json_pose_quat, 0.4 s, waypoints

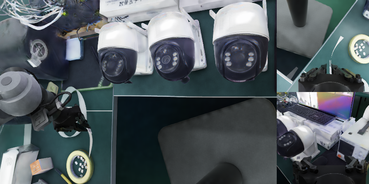R 292 -448 190, 74 31 -60, 38 -92 -1, 89. L 316 228 79, -31 17 -93, -29 92 27, 14. Camera 209 -290 693, 22 44 -87, -27 -83 -49
{"right": {"position": [0.292, -0.448, 0.190], "rotation": [0.091, -0.876, -0.173, -0.440], "gripper": 0.089}, "left": {"position": [0.316, 0.228, 0.079], "rotation": [0.141, 0.164, -0.970, -0.114], "gripper": 0.014}}

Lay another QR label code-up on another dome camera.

{"left": {"position": [0.315, 0.229, 0.076], "rotation": [0.140, 0.164, -0.970, -0.114], "gripper": 0.001}}
